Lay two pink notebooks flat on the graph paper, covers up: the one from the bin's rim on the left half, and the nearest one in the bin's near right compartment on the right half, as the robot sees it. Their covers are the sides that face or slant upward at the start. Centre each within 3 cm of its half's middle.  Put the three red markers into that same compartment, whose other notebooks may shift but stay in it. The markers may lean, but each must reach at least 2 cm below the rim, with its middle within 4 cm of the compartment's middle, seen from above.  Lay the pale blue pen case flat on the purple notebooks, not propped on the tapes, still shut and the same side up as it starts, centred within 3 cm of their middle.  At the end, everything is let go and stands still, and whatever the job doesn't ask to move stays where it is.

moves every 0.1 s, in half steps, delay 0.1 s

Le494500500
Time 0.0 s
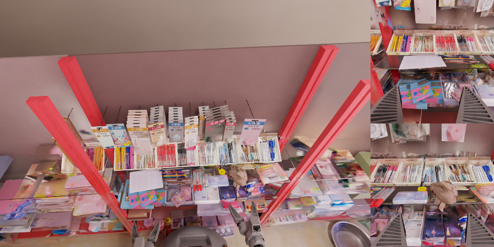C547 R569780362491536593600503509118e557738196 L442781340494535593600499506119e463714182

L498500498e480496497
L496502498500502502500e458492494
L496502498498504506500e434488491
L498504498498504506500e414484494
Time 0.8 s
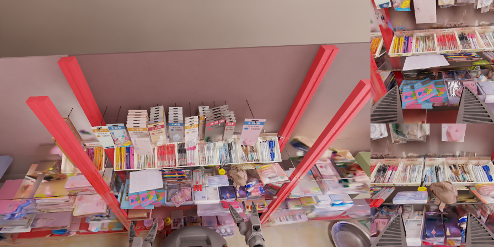C547 R569780362491536593600503509118e557738196 L439781340494536593600506504119e438710183

L507502514500508508500e365478549
L511500519498508506500e369478564
L515498521498508504500e374478576
L521500523498508504500e384482588
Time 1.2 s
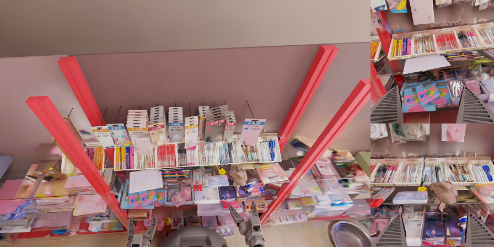C547 R569780362491536593600503509118e557738196 L438780344495536593599511502119e413706192

L525498527500508504500e397486597
L529500527500508504500e411490602
L531500526500508504500e425492600
L531502524498508502500e441494595
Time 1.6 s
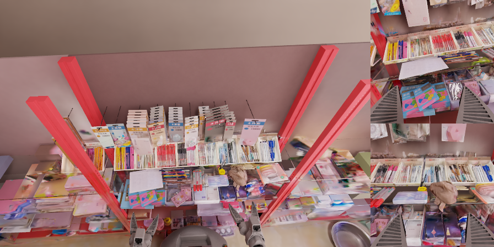C547 R569780362491536593600503509118e557738196 L441779349496536593599514498119e394703210

L529502519498506502500e456496584
L527502513e468500571
L521502511e477502555
L514502507e488500533
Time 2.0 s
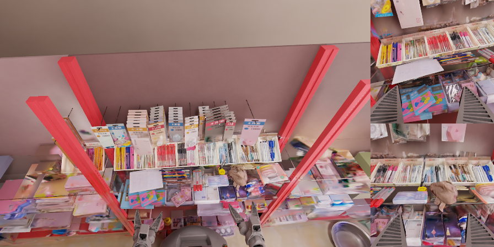C547 R569780362491536593600503509118e557738196 L445779353498536593599515496119e385702225

L506502502e495498514
hold
hold
hold
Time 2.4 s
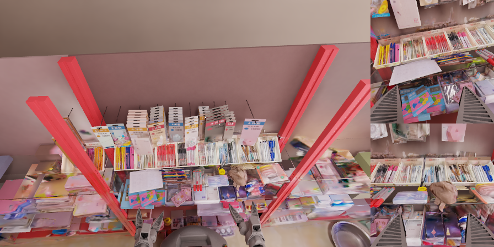C547 R569780362491536593600503509118e557738196 L447779353499537593599515495119e384703229

hold
L496504500e500500498
L488514501500500506500e502508494
L476526501501502514500e505518488
L464538502503502522500e509530482
L454554500501500528500e511542479
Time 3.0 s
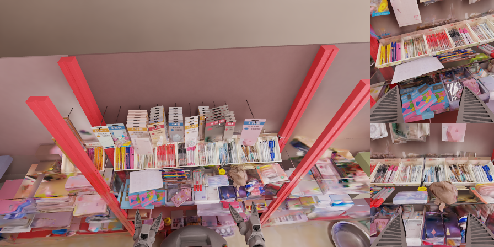C547 R569780362491536593600503509118e557738196 L443784353497536593598521495119e385705227

L450564502500502532500e515552477
L448574501500502536500e519562477
L450588500498502538500e523572481
L460594502496504540500e527582487
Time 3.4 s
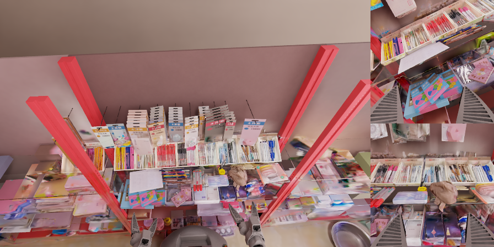C547 R569780362491536593600503509118e557738196 L434799351491536593590542493119e388716223

L472600505496508542500e530588493
L488602507496510542500e534594504
L507602512494512542500e539600514
L527594523496514542500e543602526
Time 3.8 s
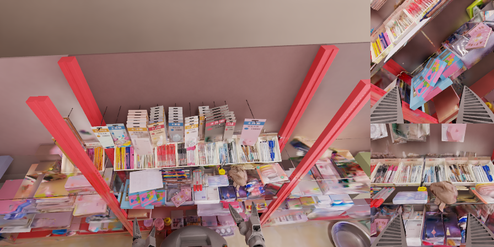C547 R569780362491536593600503509118e557738196 L432822349487538592574565484119e394733223

L544584534498518540500e544600538
L562568545502520540500e546596548
L576550552504522540500e547590556
L587532560508524540500e549582564
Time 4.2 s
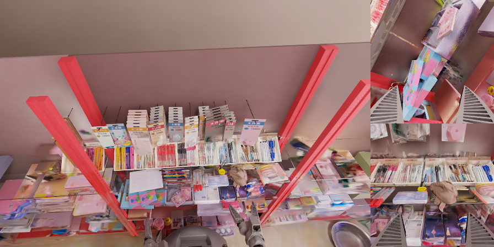C547 R569780362491536593600503509118e557738196 L444840352490536593550582473119e403752229

L593512567512524539500e547572568
L595494569514524535500e544562572
L593478567516522533500e541552570
L587468560519520529500e539542566
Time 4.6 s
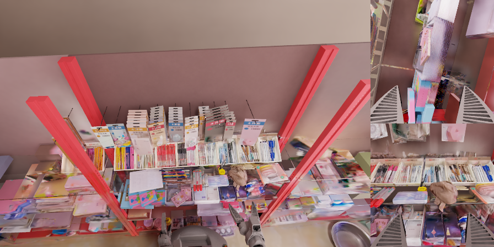C547 R569780362491536593600503509118e557738196 L464844362499528596522594473119e412765242

L577464554519518525500e533534558
L564464545517514521500e528524549
L548470534513510517500e520518537
L529478523509506510500e513510525
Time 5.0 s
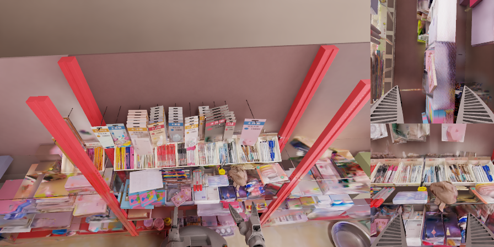C547 R569780362491536593600503509118e557738196 L478838370507518598504598482119e417771251

L511488511504502504500e504504510
L504492504
L504494502
L504492502
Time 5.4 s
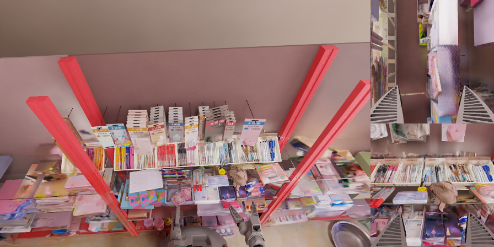C547 R569780362491536593600503509118e557738196 L480837372507516598501599484119e419772254

L504492502
L502494502
hold
hold
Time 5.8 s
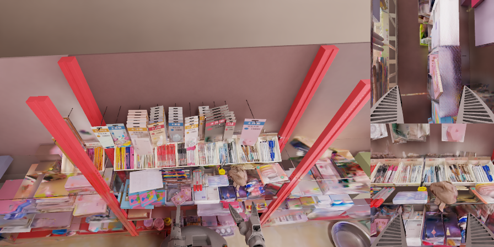C547 R569780362491536593600503509118e557738196 L481836372508516598500599484119e419772254

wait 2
L502506506504494500480
L501514512506488500480
L501520514506484498470
L497520516506484498481
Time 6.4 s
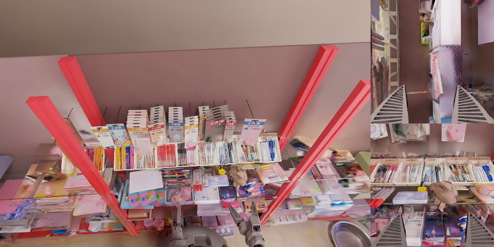C547 R569780362491536593600503509118e557738196 L481837374503513599501599487091e425775255

L499522514508484498469
L499522514508484500481
L501522526506484498473
L498520540504486498485
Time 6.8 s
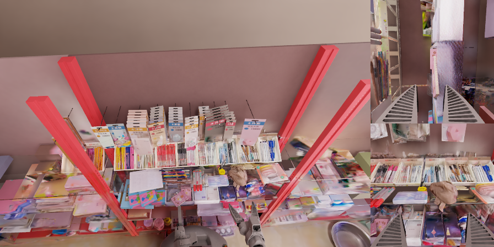C547 R569780362491536593600503509118e557738196 L481841377492507599501600493049e437779257

L498514546502492498491
L496508546
L495504528500498500465
L496506510500498500465
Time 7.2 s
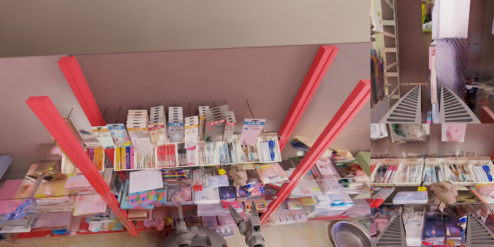C547 R569780362491536593600503509118e557738196 L480842385488505599502600496026e444780263

L496506500500498498484
L494504500498498498493
L496504500498500498493
L496504498500500500493
